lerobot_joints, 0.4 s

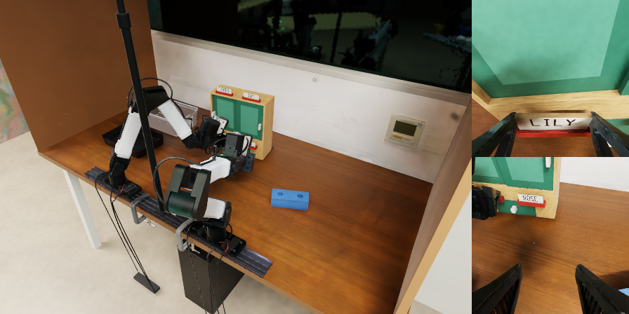R joints 14 44 20 -6 -1 0, 281 -176 161, 84 22 -50, 26 -96 1, 56. L joints -35 118 54 40 -43 -7, 463 64 99, 93 18 -32, 14 -98 -15, 71. Camera -598 -742 901, 67 47 -57, 57 -82 -1
{"right_j1.pos": 13.9, "right_j2.pos": 44.4, "right_j3.pos": 19.8, "right_j4.pos": -5.8, "right_j5.pos": -0.9, "right_j6.pos": -0.5, "right_grip.pos": 61, "left_j1.pos": -34.6, "left_j2.pos": 118.3, "left_j3.pos": 54.1, "left_j4.pos": 40.0, "left_j5.pos": -43.4, "left_j6.pos": -7.3, "left_grip.pos": 77}

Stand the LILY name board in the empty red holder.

{"right_j1.pos": 13.9, "right_j2.pos": 44.4, "right_j3.pos": 19.8, "right_j4.pos": -5.8, "right_j5.pos": -0.9, "right_j6.pos": -0.5, "right_grip.pos": 61, "left_j1.pos": -33.3, "left_j2.pos": 118.9, "left_j3.pos": 52.4, "left_j4.pos": 42.6, "left_j5.pos": -38.7, "left_j6.pos": -12.9, "left_grip.pos": 32}
